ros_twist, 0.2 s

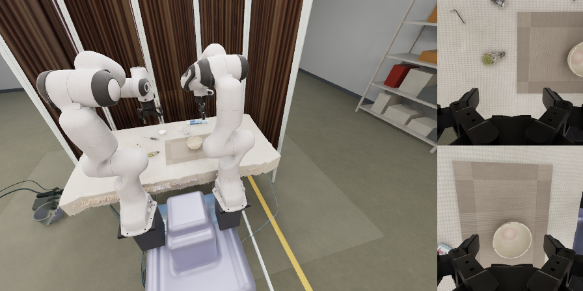R 490 -202 230, -21 2 -98, -98 -1 21, 83. L 429 129 281, 0 0 -100, 1 -100 0, 85. Camera -645 -38 874, 76 -19 -62, -25 -97 -1

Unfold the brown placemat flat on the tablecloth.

right_twist: {linear: {x: -0.011, y: -0.025, z: 0.029}, angular: {x: -0.01, y: -0.03, z: -0.01}}
right_gripper: {position: 0.085}
left_twist: {linear: {x: 0.002, y: -0.002, z: 0.002}, angular: {x: 0.00, y: 0.00, z: 0.00}}
left_gripper: {position: 0.085}
